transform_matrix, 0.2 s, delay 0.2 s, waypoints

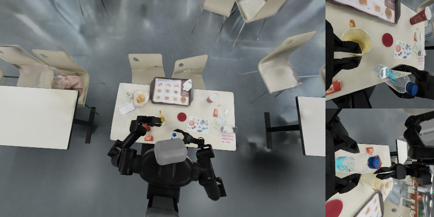R 199 -47 139, 15 87 -47, 98 -17 -1, 62. L 285 71 106, -1 -59 -81, -100 -1 2, 7. Camera 177 41 1452, 18 2 -98, 12 -99 0
right matrix: 0.087 0.985 0.149 0.199 0.467 -0.173 0.867 -0.047 0.880 -0.006 -0.475 0.139; gripper: 0.062
left matrix: 0.020 -1.000 -0.015 0.285 -0.808 -0.008 -0.590 0.071 0.589 0.024 -0.807 0.106; gripper: 0.007

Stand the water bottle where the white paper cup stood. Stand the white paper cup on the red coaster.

right matrix: 0.081 0.986 0.147 0.200 0.463 -0.168 0.871 -0.047 0.883 -0.002 -0.470 0.148; gripper: 0.022
left matrix: 0.003 -1.000 0.000 0.289 -0.809 -0.002 -0.588 0.070 0.588 0.002 -0.809 0.117; gripper: 0.000
